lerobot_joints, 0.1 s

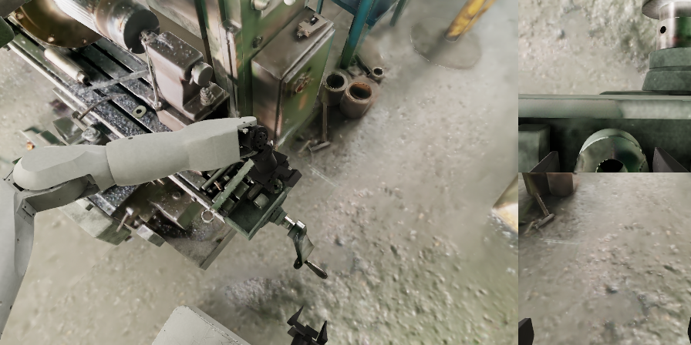R joints 23 -4 -1 82 -3 9 0, 440 -264 -368, 93 -3 -37, -3 -100 2, 89. L joints 76 33 -88 -73 23 24 65, 684 47 -18, -4 -43 -90, -99 13 -1, 52. Torso joints -243. Base. Camera 383 -69 820, 33 20 -92, 52 -86 0
{"right_j1.pos": 22.9, "right_j2.pos": -3.6, "right_j3.pos": -1.3, "right_j4.pos": 82.3, "right_j5.pos": -3.2, "right_j6.pos": 8.9, "right_j7.pos": -0.1, "right_grip.pos": 99, "left_j1.pos": 75.7, "left_j2.pos": 33.3, "left_j3.pos": -88.3, "left_j4.pos": -72.9, "left_j5.pos": 23.0, "left_j6.pos": 24.3, "left_j7.pos": 64.9, "left_grip.pos": 58, "t1.pos": -242.9, "forward.pos": 0.0, "left.pos": 0.0, "turn_left.pos": 0.0}

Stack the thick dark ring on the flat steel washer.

{"right_j1.pos": 22.9, "right_j2.pos": -3.6, "right_j3.pos": -1.3, "right_j4.pos": 82.3, "right_j5.pos": -3.2, "right_j6.pos": 8.9, "right_j7.pos": -0.1, "right_grip.pos": 99, "left_j1.pos": 75.6, "left_j2.pos": 33.3, "left_j3.pos": -88.3, "left_j4.pos": -72.8, "left_j5.pos": 23.0, "left_j6.pos": 24.3, "left_j7.pos": 64.8, "left_grip.pos": 59, "t1.pos": -242.9, "forward.pos": 0.0, "left.pos": 0.0, "turn_left.pos": 0.0}
